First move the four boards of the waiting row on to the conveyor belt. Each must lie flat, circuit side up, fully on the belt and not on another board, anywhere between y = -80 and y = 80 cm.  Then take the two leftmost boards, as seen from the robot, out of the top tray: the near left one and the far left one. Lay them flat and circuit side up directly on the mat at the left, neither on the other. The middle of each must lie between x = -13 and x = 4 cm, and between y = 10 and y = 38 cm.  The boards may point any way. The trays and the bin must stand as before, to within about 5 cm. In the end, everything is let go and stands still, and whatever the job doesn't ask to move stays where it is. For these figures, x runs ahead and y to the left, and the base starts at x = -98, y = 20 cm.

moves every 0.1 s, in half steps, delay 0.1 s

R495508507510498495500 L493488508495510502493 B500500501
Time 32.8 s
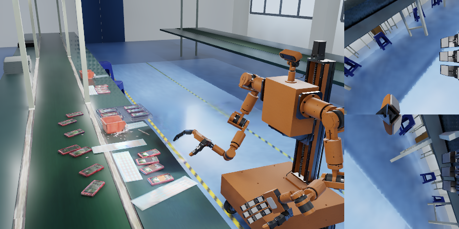C520 R529776797450580467547493412114e639736834 L616787608423527442440500580121e707735625 E500528

R493520514520494490500 L489478513490520503493
R491528526534490487500 L483462524485534505500
R489534536545488482500 L479450531478544507500
R488534545554486481500 L477444534471552509500
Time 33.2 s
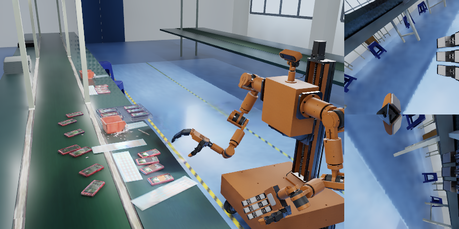C520 R527779801457588481550506414114e639735841 L612780614411519458458504591114e705734621 E500528

R490532552560486481500 L477440536469556508500
R493526555561486484500 L482446532468556508500
R497520556560484485500 L484448528465556509500
R498514561562484486500 L486452522464554511500
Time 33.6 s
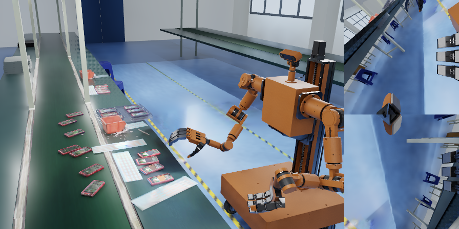C520 R525784812469594518561534428114e640731858 L608768622400507496498524597115e698729610 E500528

R498508561562484488500 L486456521462554510500
R495500562563484489500 L488462515461552509500e464456440
R495494562563482489500 L487466512460550511500e464452440
R493484561561482490500 L487470508459552513500
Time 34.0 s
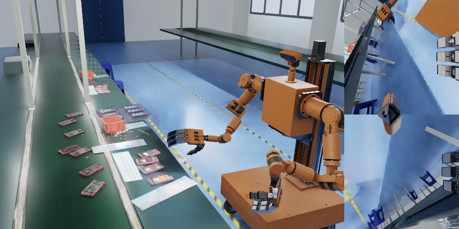C520 R523784824472578556571556457114e640724873 L607759628407505536534550580115e690721600 E500528

R491478562561482490500 L485472505457550512500
R489472562558480487500 L483474500457550512500
R487468561556482486500 L482476498457550512500e463448461
R485466554545486488500 L480478495457548514500e465444462
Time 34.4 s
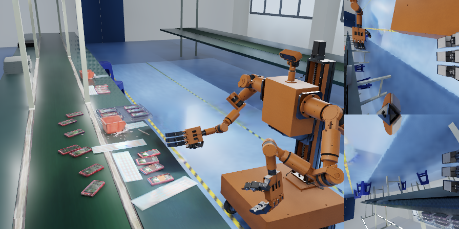C520 R520777836467548581578562495114e641715884 L604754630428514567554572543115e682711592 E500528

R489474543533488486500 L480478495457550514500
R493482531521492488500 L479480495457550512500
R497488527512496489500 L477482492457550512500
R496480530512496485500 L477484492457550512500
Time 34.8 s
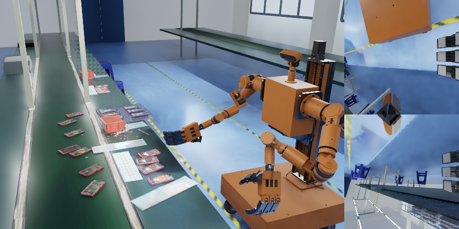C520 R517769845464532587582555514114e645713886 L602751629456534583556583496115e676701586 E500528

R492472533511496481500 L479484493457550512500
R499460534493498472500 L479484493458550511500e477450481
R500444536475502463500 L479486493456550510500e477448481
R507446522465504468500 L481486493456550510500
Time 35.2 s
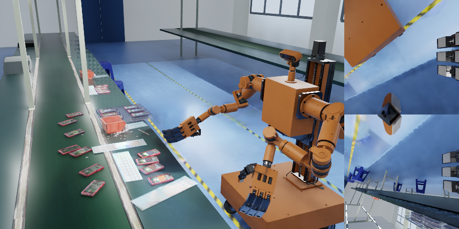C520 R516762850468541586591540514114e646712886 L598748627485559580540577451115e672692582 E500528

R514452503456506476500 L482488498457550508500
R523460489450506478500 L484490498456550505500
R525460483448506479500 L486490497456550505500
R530452481443506482500 L490490499456550505500
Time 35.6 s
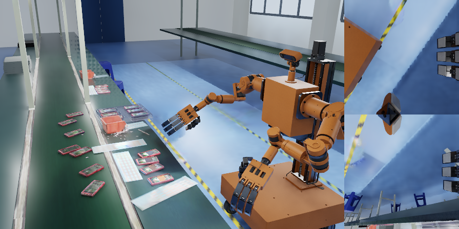C520 R518749849481572567596526500114e643702894 L596747625510582556513555417115e669684580 E500528

R534448476440504483500 L493492502456548504500
R531450479445502487500 L497496503456548504500e508488488
R529456483452500491500 L496496505455550501500e516494485
R522468491468500495500 L498498506461542501500
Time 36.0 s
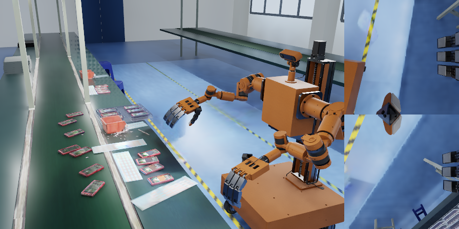C520 R524737845490594533598514489114e647702894 L594745625523596518479523405115e668678577 E500528

R517480495479500494500 L502502505468536501500
R510496497491500497500 L502500505478526501500
R504504499 L502500507487518500500e521510488
R502506501 L500500506494508500500e520516492
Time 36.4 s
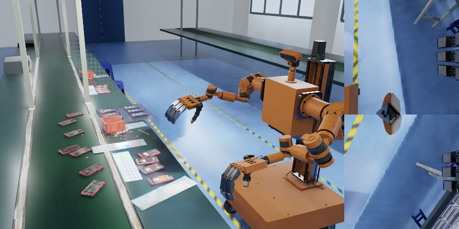C520 R527733844491598520599511487114e649704892 L595745625525596491457503410115e670676575 E500528

R502506501 L501500504
R502506501
R504506501 L500500506
R502504501 L500500506
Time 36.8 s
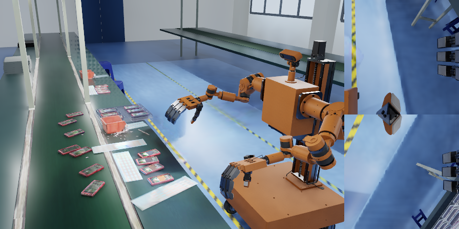C520 R527733844492598520599511487114e649704892 L595745625525596489455501410115e672677574 E500528

L498500506
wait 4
R500488500e500488500 L500488500e503486497
R500474500e500474500 L500474500e503472497
R499468502e501464496 L500466500e504464499
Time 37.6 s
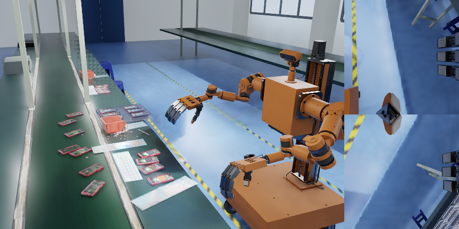C520 R527733844492598520599510488114e649702893 L595744626525596489455502411115e672676574 E500528

R500462500e501460496 L500462500e504458499
R500466500e501460492 L500466500e506460500
R500464500e501456492 L500464500e506458500
R500464500e500460494 L500464500e504458499
